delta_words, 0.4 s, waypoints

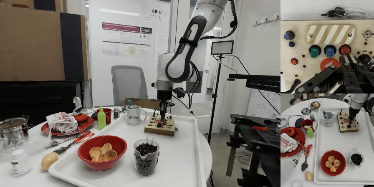R 127 276 691, 0 100 0, -26 0 -96, 0. Camera 336, 0 19 98, 100 -2 0

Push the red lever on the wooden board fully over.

R left 6 up 45 away 9 tipaway 0
